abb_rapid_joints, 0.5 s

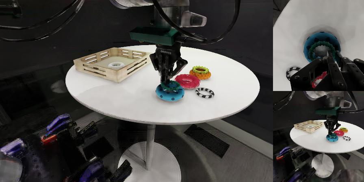R joints 0 9 -8 -135 0 145 -8, 512 -71 48, 0 0 -100, -1 100 0, 13. Camera 163 -321 262, 56 65 -52, 75 -67 -2
MoveAbsJ [0.1,8.7,-8.0,-134.7,0.1,144.6,-7.5], vmax, fine, tool0;
g_MoveTo 12.6;

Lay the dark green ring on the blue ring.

MoveAbsJ [0.1,9.6,-7.9,-134.3,0.3,145.1,-7.5], vmax, fine, tool0;
g_MoveTo 29.0;
